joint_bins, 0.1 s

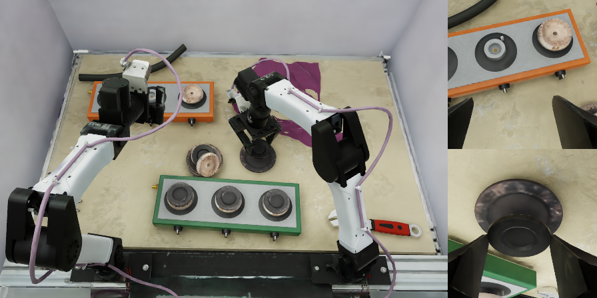R joints 32 127 105 -62 -2 0, 350 -80 51, 4 8 -100, 54 -84 -4, 69. L joints -9 77 50 0 3 2, 402 234 184, 87 -19 -46, -21 -98 0, 87. Camera -175 32 962, 49 -1 -87, 1 -100 1

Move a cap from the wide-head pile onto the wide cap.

128 128 127 129 128 128 163 128 128 128 128 128 128 254
